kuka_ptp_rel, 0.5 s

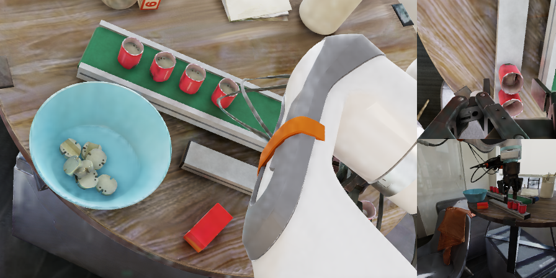R joints -12 22 -31 -87 10 108 70, 527 -413 67, -1 -1 -100, 92 -39 0, 55. Camera 298 0 711, 40 -34 -85, -14 -94 31

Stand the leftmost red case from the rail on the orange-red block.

PTP_REL {A1 0.05, A2 0.22, A3 0.03, A4 -0.94, A5 0.17, A6 1.12, A7 -0.13}
GRIP(54.3)
